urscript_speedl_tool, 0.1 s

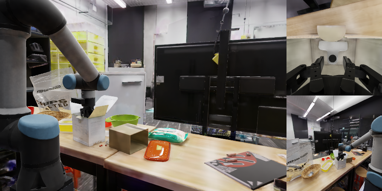R -302 302 1048, 0 100 0, -77 0 63, 43. Camera 396, 0 12 99, 100 -2 0

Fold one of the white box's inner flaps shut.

speedl(in_tool([0.003, 0.002, -0.101, 0.00, 0.00, 0.00]), a=5)
rq_move(127)
